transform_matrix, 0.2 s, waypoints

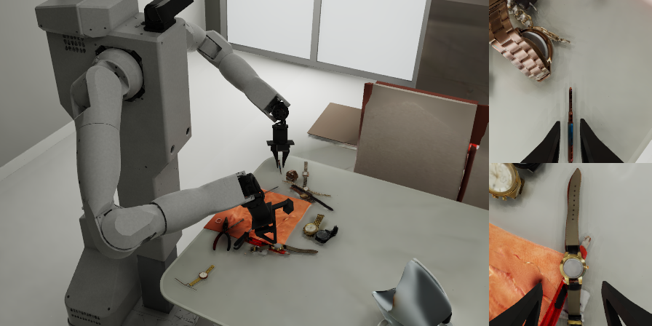R 501 -104 62, 40 13 -91, 32 -95 1, 56. L 384 342 18, 14 -31 -94, -92 -39 0, 19. Camera 910 -1437 1292, -29 77 -56, 93 35 0
right matrix: 0.856 0.321 0.404 0.501 0.294 -0.947 0.131 -0.104 0.425 0.006 -0.905 0.062; gripper: 0.056
left matrix: 0.370 -0.919 0.136 0.384 -0.866 -0.395 -0.307 0.342 0.336 -0.004 -0.942 0.018; gripper: 0.019

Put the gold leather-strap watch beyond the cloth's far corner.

right matrix: 0.857 0.327 0.398 0.511 0.297 -0.945 0.138 -0.100 0.422 0.000 -0.907 0.042; gripper: 0.057
left matrix: 0.363 -0.922 0.132 0.384 -0.869 -0.387 -0.309 0.342 0.336 -0.003 -0.942 0.048; gripper: 0.020
